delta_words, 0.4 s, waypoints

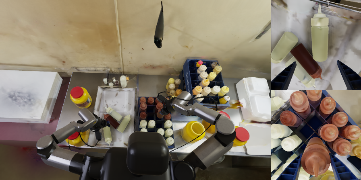R 236 1082 399, -20 96 19, 69 0 73, 55. L -231 1203 289, 19 98 0, -95 19 -26, 85. Camera 1359, 2 88 47, 100 -2 0

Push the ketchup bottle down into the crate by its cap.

R down 56 near 8 tipnear 1 close 40 L right 7 down 83 near 3 tipleft 5 open 1
